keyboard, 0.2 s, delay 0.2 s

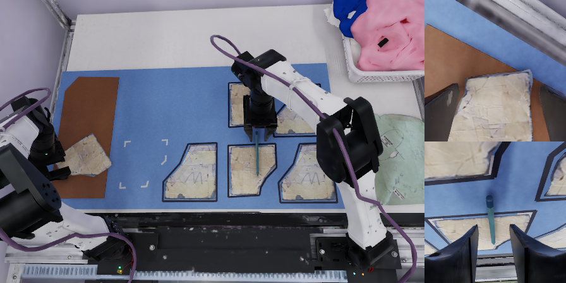R 77 813 302, 0 99 -13, 100 -1 -2, 34. L -507 819 230, -44 86 -25, -50 -1 87, 88. Camera 849, -6 94 33, 100 7 0

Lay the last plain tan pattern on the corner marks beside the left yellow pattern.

-
